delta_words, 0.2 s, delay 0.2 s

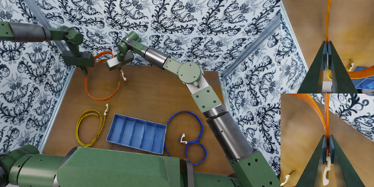R -140 697 540, -22 92 33, 86 2 51, 7. L -349 691 495, -4 100 -7, 99 3 -10, 3. Camera 829, 0 90 44, 100 0 0

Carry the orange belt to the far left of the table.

R left 14 down 13 away 1 cw 1 tipleft 1 close 7 L left 23 down 10 away 7 cw 2 tipleft 1 close 3
